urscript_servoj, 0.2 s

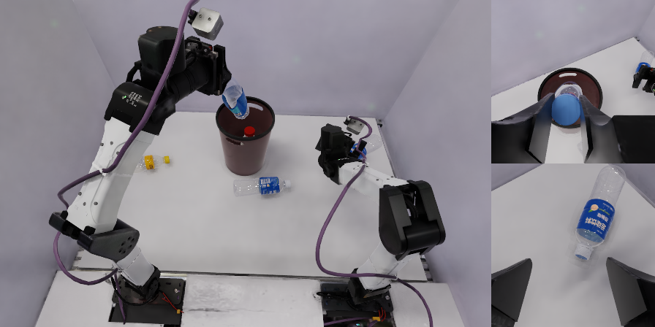R joints 14 99 59 9 44 22, 464 -302 146, 77 -53 -36, -57 -82 0, 86. L joints -27 96 129 -44 1 -1, 399 94 493, 86 -47 -19, -48 -88 2, 31. Camera -125 29 874, 57 0 -82, 3 -100 1
servoj([0.2409, 1.7301, 1.0380, 0.1627, 0.7708, 0.3884]) # right
rq_move(1) # right
servoj([-0.4739, 1.6728, 2.2454, -0.7680, 0.0233, -0.0172]) # left
rq_move(163) # left

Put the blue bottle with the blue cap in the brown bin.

servoj([0.1207, 1.9671, 1.3625, -0.1610, 0.8339, 0.6291]) # right
rq_move(0) # right
servoj([-0.4623, 1.6797, 2.2314, -0.7335, 0.0084, -0.0111]) # left
rq_move(226) # left
